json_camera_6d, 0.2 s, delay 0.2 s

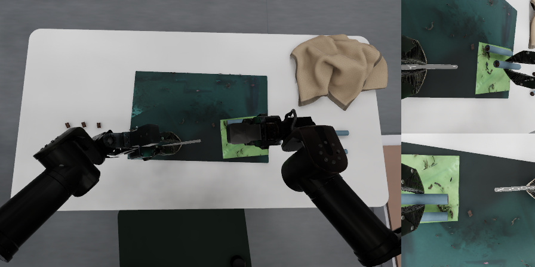R 135 -4 821, -27 1 96, -6 -100 0, 17. L -73 32 829, 66 2 75, 15 97 -16, 6. Camera 850, 5 -17 -98
{"right": {"position": [0.135, -0.004, 0.821], "rotation": [-0.961, 0.063, -0.269, -0.064, -0.998, -0.003], "gripper": 0.017}, "left": {"position": [-0.073, 0.032, 0.829], "rotation": [0.733, -0.222, -0.643, 0.152, 0.975, -0.164], "gripper": 0.006}}

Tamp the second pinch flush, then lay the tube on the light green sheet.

{"right": {"position": [0.138, -0.006, 0.846], "rotation": [-0.969, 0.061, -0.241, -0.071, -0.997, 0.030], "gripper": 0.011}, "left": {"position": [-0.077, 0.031, 0.838], "rotation": [0.735, -0.228, -0.639, 0.159, 0.973, -0.164], "gripper": 0.000}}
